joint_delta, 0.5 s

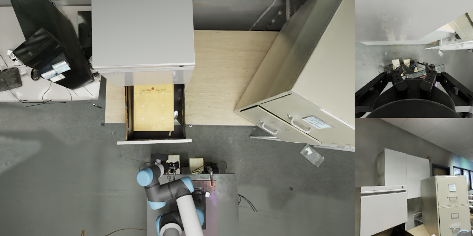R joints -162 -106 135 -117 -115 22, 298 125 189, 11 -41 -91, -10 -91 40, 69. Camera 473 91 1502, 6 0 -100, -1 -100 0

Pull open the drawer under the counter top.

R712830485285343489482
